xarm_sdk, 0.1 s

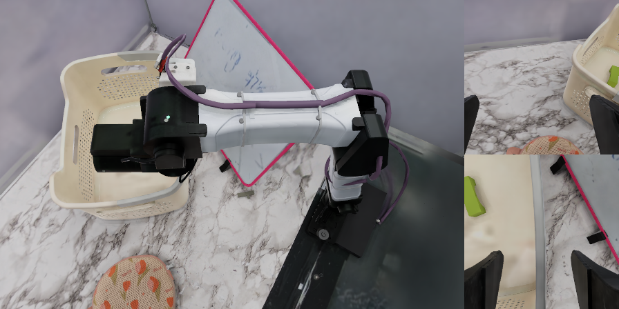R 360 -198 239, 48 -59 -65, -82 -56 -9, 58. L 311 184 381, 96 -28 -6, -27 -96 11, 92. Camera 136 -8 754, 19 -35 -92, -87 -49 1
right.set_servo_cartesian([359.9, -198.2, 239.1, -172.5, -49.2, -61.2])
right.set_gripper_position(538)
left.set_servo_cartesian([311.1, 184.0, 381.1, 116.7, -82.8, 47.4])
left.set_gripper_position(850)

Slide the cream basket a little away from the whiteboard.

right.set_servo_cartesian([360.6, -197.4, 237.1, -173.0, -49.1, -60.8])
right.set_gripper_position(549)
